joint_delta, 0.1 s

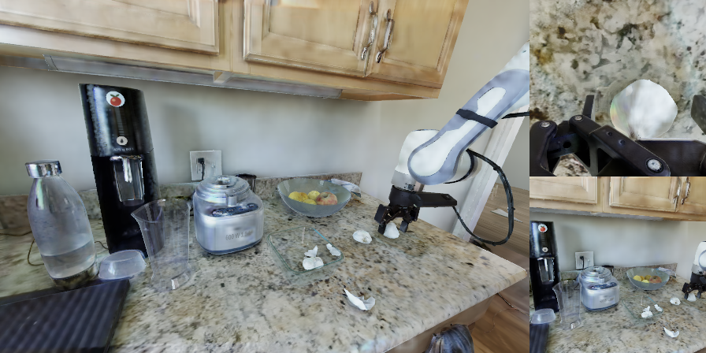R joints -14 29 10 -129 -4 159 9, 531 -28 20, 0 1 -100, 19 98 1, 88. Camera 187 621 389, 86 -39 -31, -40 -92 5

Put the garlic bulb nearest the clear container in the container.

R510519491520486502509500
